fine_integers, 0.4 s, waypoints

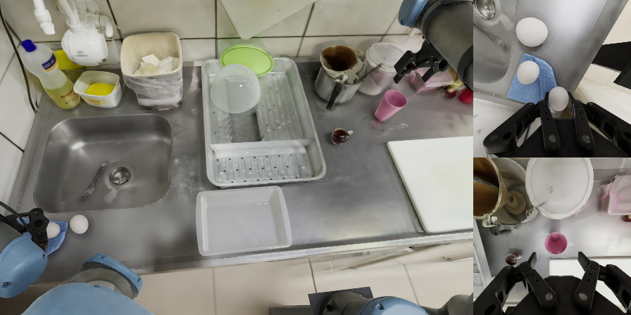R 618 -622 297, 0 0 -100, 0 -100 0, 87. L 218 451 166, -6 16 -99, -94 -35 0, 42. Camera 72 0 871, 48 -10 -87, -10 -99 6
61848,-62211,29738,31403,8,22,8747,21825,45091,16634,-24983,17280,2146,4163

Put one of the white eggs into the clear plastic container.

61865,-62196,29749,31406,12,16,8749,21921,45287,24614,-24920,17225,2144,3996
